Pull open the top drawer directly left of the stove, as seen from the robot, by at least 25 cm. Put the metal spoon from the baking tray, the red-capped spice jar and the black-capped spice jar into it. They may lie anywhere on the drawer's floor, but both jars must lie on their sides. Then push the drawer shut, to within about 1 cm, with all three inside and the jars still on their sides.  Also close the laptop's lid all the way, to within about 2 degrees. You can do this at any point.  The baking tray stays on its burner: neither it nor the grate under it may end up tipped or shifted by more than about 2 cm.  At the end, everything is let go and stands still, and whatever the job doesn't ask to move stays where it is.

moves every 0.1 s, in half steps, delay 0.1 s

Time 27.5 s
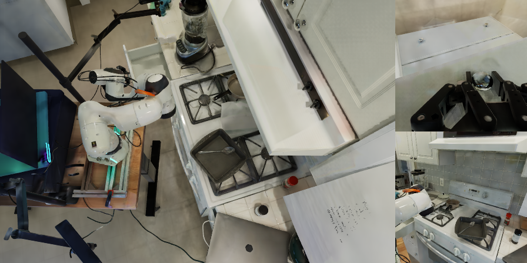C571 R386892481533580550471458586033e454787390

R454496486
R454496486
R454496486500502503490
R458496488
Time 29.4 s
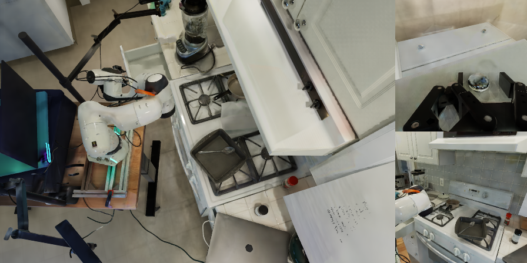C571 R381892481530581551472457586056e454788391

R504498490
R504498490
R504498490
R504498490
R503498489
R503500492
R502500493
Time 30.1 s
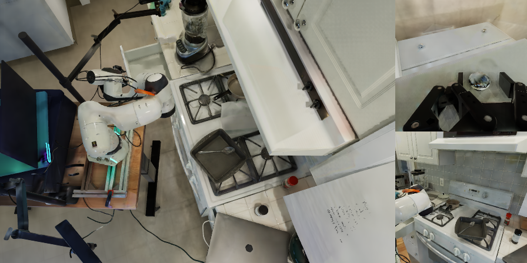C571 R381892481530581551471457586056e454787391

hold
hold
hold
hold
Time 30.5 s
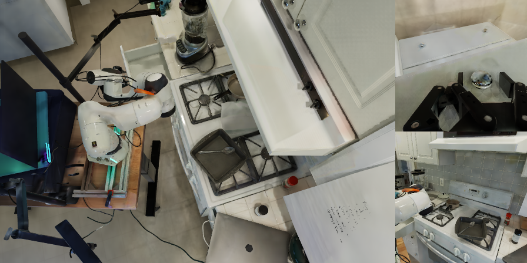C571 R381892480531581550470458586056e454786391

hold
R496478487501498510500
R491456473501494518500
R495422452498490527500
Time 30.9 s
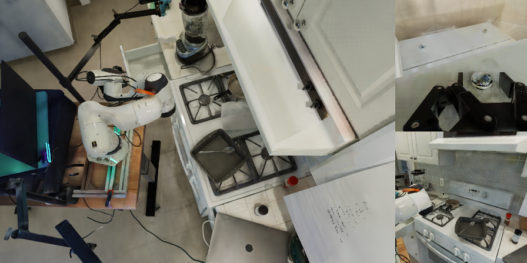C571 R381891479529581551471457586056e455785389

R504392438495488530500
R523372431490488524500
R533366430485486517500
R548368437486486511500e533420361
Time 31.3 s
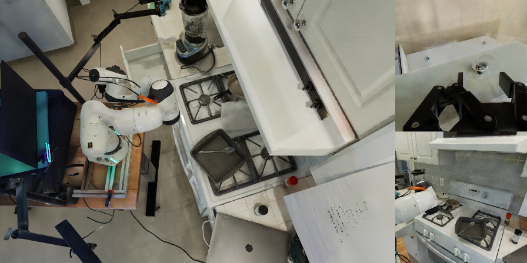C571 R380879471515587547476457587056e461778376

R558372448487488507500e520420365
R576380464491492503500
R591386477493494498500
R602394488494496497500
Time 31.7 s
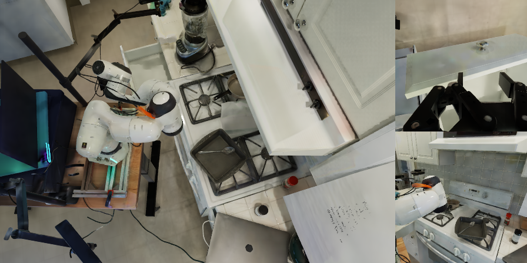C571 R389862462510591540476463590056e465767358

R608398494496496496500
R615404493496498496500e480440392
R618406490497498494500e474442392
R614418483497498494500
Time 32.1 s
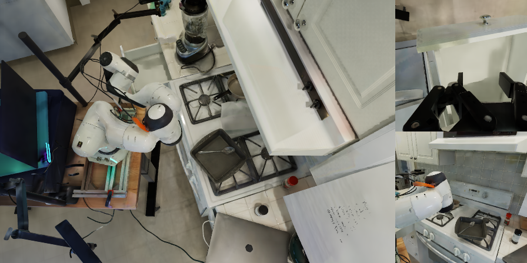C571 R403849459511593535478468592056e463759342

R608428480497496494500
R594440479499496496500
R591446474499496496500
R590450470
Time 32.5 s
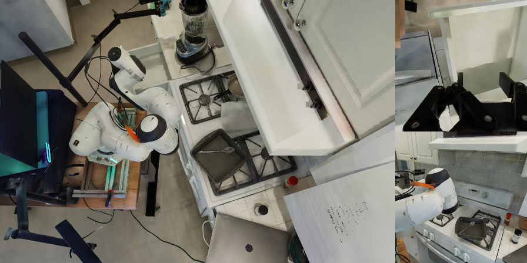C571 R417841455513594531479472594056e460754330

R588452468500496494500
R591456460500498494500e460482411
R592460454499498496500e455484413
R590464453
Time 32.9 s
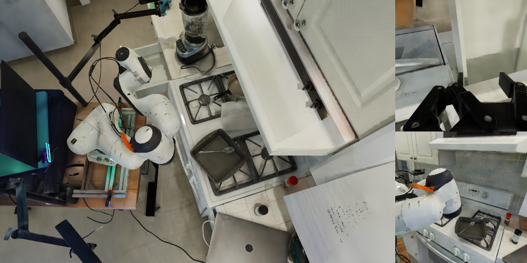C571 R428837450513595529480474594056e456752319

R590466450500498494500
R590466447500498494500
R585468450500496494500
R586468445500496494500
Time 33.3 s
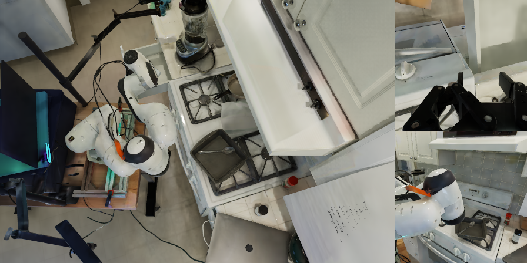C571 R439835441515595526482476596056e450751308

R588468444499496493500
R585468444500498494500e445496434
R586468440497498494500e443498435
R588468436497498494500
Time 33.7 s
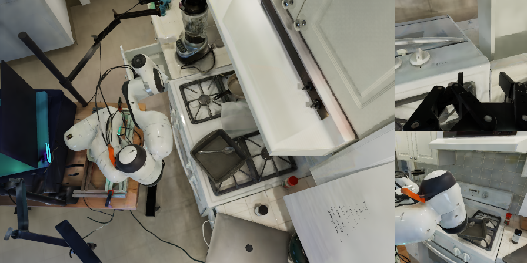C571 R449834433516596524483479596056e444751300

R585468438497498494500
R589468434496498493500
R591468430496498493500
R589468431496498493500
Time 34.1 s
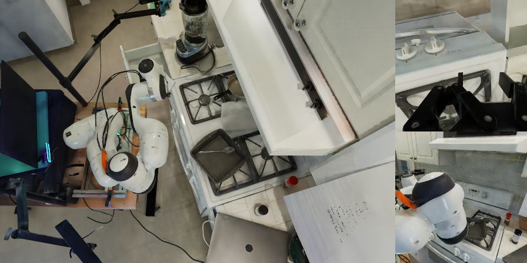C571 R459833424516596522485481597056e437751292

R589468428496498493500
R589468426496498493500e444504456
R586468428497498494500e447504459
R587468423494498494500
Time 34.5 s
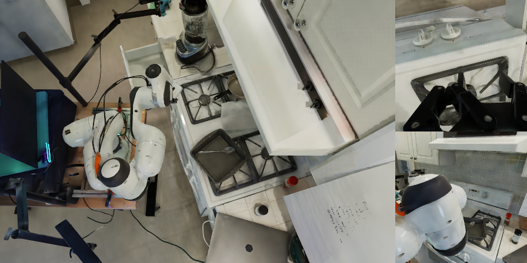C571 R468832415518596519486483598056e430750287

R588466421494498494500
R584468423494496494500
R584468420494498494500
R584468414493498493500
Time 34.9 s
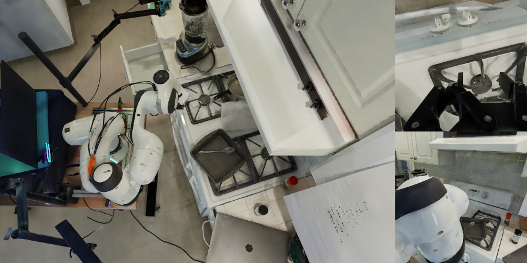C571 R477830405519597517488485598056e424750283

R580470416494498494500
R580468413494498494494
R578468411494498494494e454498478
R576470414494498494500e457498481
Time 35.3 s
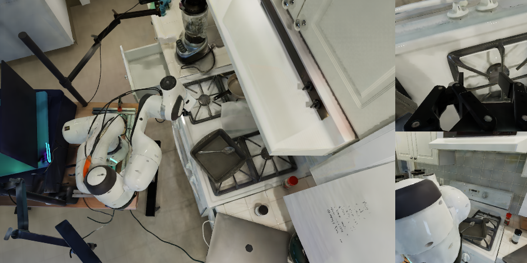C571 R486829395520597514489488599052e418750280

R576472408494498494500
R574472404493498496500
R571474407493498496500
R571476404493498496500
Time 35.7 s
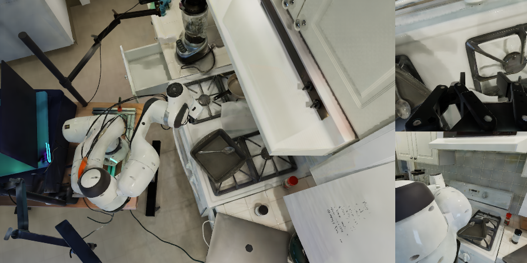C571 R494827384522597512491490599049e413750278

R572478401493498496500
R567480403492498497500e469490494
R569482398492498497494e470488495
R569484395492498497494
